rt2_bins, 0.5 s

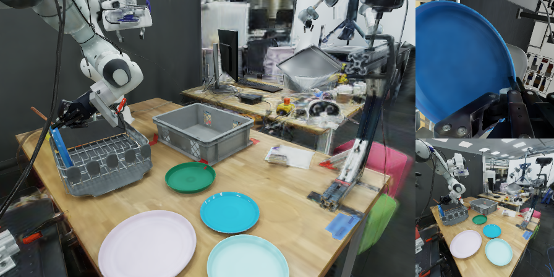R 264 422 228, -90 8 -42, -43 -17 89, 3. Camera 238 -531 540, 50 75 -43, 81 -58 -5

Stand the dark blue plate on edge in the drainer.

0 128 128 128 128 128 128 254
